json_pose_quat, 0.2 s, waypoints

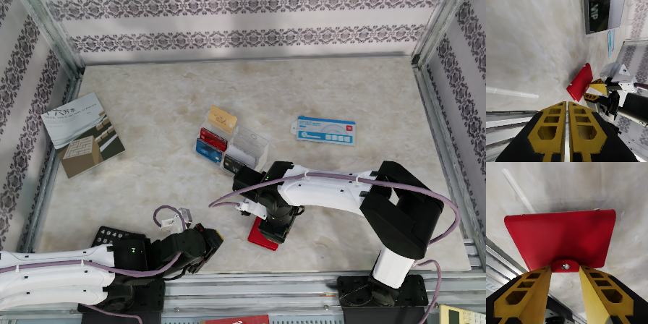R 152 -78 46, -2 -8 -100, 90 -44 2, 37. L 109 74 88, 46 -57 -69, 40 -56 73, 0. Camera -159 -12 942, 49 2 -87, -1 -100 -4
{"right": {"position": [0.152, -0.078, 0.046], "rotation": [0.030, 0.849, 0.527, -0.028], "gripper": 0.037}, "left": {"position": [0.109, 0.074, 0.088], "rotation": [0.370, 0.872, 0.287, 0.139], "gripper": 0.000}}

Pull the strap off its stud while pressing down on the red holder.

{"right": {"position": [0.136, -0.065, 0.042], "rotation": [0.019, 0.895, 0.444, -0.041], "gripper": 0.032}, "left": {"position": [0.108, 0.071, 0.087], "rotation": [0.371, 0.872, 0.288, 0.139]}}
